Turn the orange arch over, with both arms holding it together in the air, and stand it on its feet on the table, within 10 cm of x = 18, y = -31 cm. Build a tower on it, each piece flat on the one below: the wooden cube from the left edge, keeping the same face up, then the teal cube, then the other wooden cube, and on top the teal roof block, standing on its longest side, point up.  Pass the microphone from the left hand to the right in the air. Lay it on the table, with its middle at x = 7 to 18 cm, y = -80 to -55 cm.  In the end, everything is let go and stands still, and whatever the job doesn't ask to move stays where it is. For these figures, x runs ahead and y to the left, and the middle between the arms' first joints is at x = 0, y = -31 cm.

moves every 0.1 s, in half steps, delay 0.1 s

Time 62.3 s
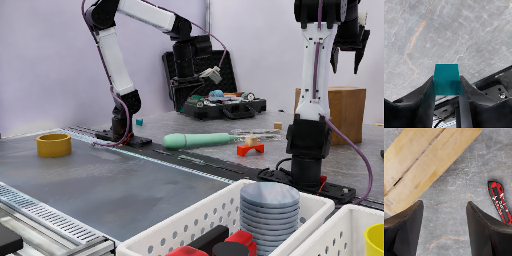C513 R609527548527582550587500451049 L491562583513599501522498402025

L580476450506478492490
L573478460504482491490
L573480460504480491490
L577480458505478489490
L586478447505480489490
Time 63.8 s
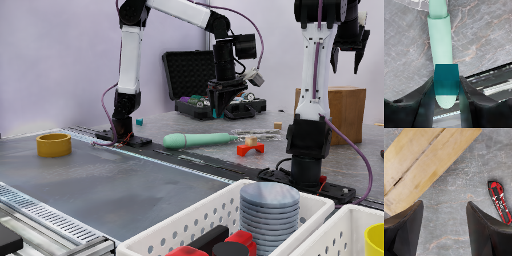C513 R609527548528582550587500451049 L522561550512599505538500407025

L571486449503484492490
L579486440503484492490
L566490448503486492490
L556492456503486492490
L547490466502486494490
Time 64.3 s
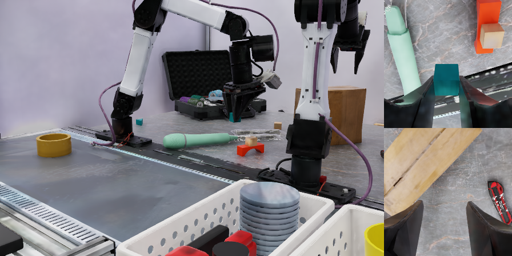C513 R609527548528582550587500451049 L532562540513599506542500409025

L549490470503488492490
L545490473503490492490
L537492477502492494490
L534490482502492494490
L533490484502494494490
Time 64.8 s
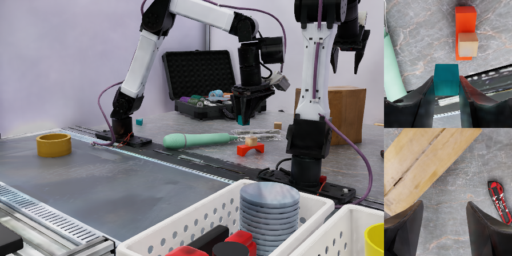C513 R609527548528582550587500451049 L537562535513599507546500411025

L532490485502494494490
L530490484503496492490
L530490484503496492490
L528490487503496492490
L524488492503496492490
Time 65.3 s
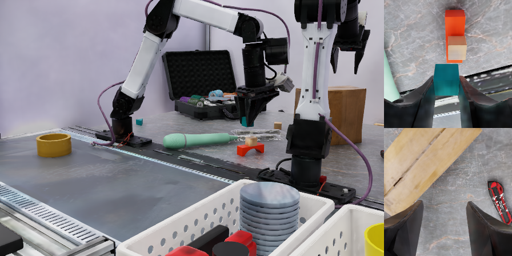C513 R609527548528582550587500451049 L540563532513599507547500412025

L521488497502496494490
L520488499502496494490
L520488499502496494490
L520488499503498492490
L517490500502498494490
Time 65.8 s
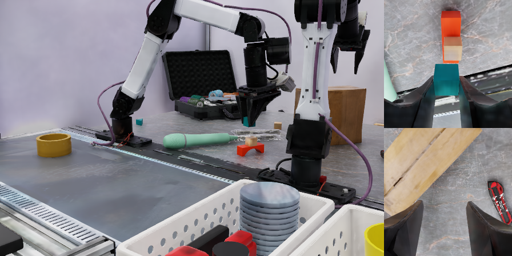C513 R609527548527582550587500451049 L541562532514599507548500412025

L512494501
L507498500
hold
hold
hold
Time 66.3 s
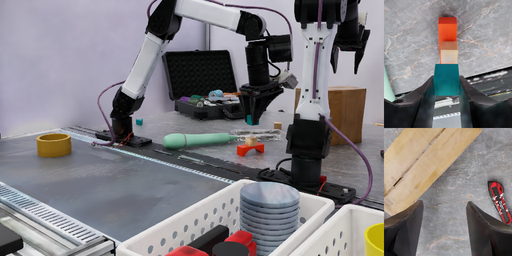C513 R609527548528582550587500451049 L543561532515598508549499413025

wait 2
L498512499
L497524498
L497532498
L494538498
L491538499
L492538497
L494538498502502501490
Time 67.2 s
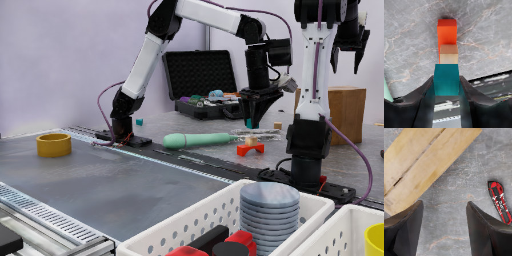C513 R609527548528582550587500451049 L543564531515598508549499413025

L494538498
L493534500
L493530500
L493524503
L493520503
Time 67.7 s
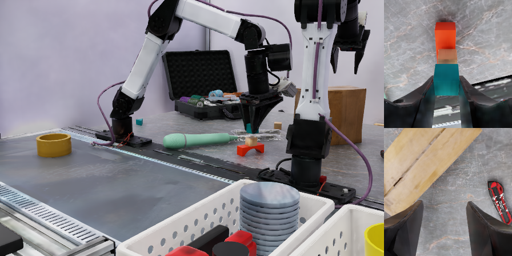C513 R609527548528582550587500451049 L543567531516598508548499413025

L491520503
L491520503
L491516503
L496508499
hold
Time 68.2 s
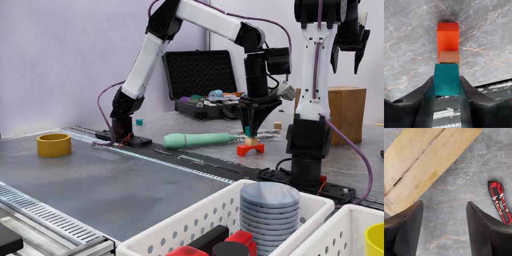C513 R609527548528582550587500451049 L542569531515599509548500413025

hold
hold
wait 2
R487484520497496501500 L499500502500500500539
R476466539496494502500 L499498502500500500539
R460462562494490501500 L499498502500500500535
